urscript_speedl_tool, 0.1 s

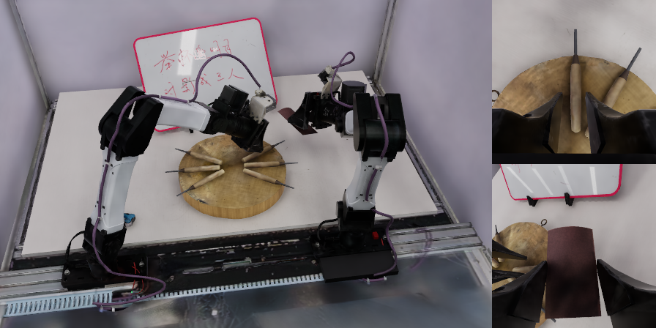R 154 902 1139, -67 27 69, 73 36 57, 66. L 31 951 1076, 63 63 46, 59 1 -81, 27. Camera 1041, 0 69 72, 100 0 0

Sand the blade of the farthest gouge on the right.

speedl(in_tool([0.000, 0.000, 0.000, 0.00, 0.00, 0.00]), a=5) # right
rq_move(116) # right
speedl(in_tool([-0.013, 0.002, 0.005, 0.01, -0.03, 0.01]), a=5) # left
rq_move(171) # left
